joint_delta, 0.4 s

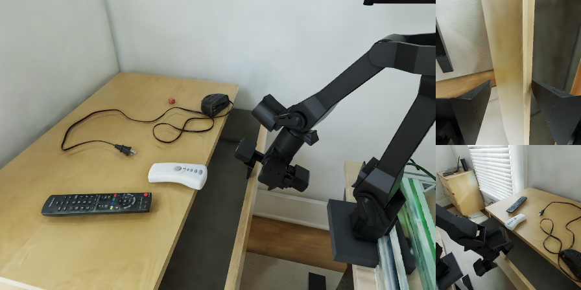R joints -34 86 29 -15 -9 -115, 231 -125 -59, 34 -4 -94, 93 -13 34, 57. Camera 232 409 472, 16 -77 -62, -98 -20 0

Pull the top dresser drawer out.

R407413475313545398499
